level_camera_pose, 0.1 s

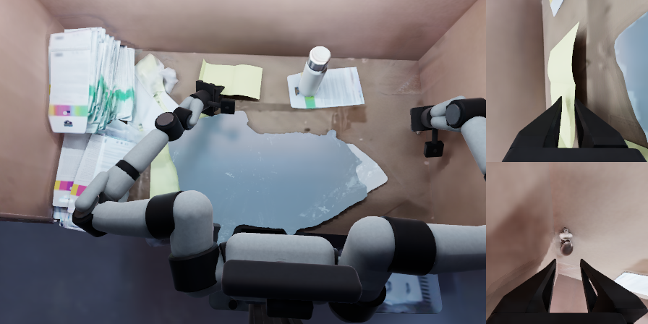R 524 842 345, 24 91 33, -97 25 0, 41. L -94 869 464, 50 60 62, -8 75 -66, 20. Base. Camera 903, -2 97 25, 100 3 0
R631710336524591533403525500041 L476717366550560562492575434020 B500500500

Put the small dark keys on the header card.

R631710337524591533403525500043 L476715361551560562492574434020
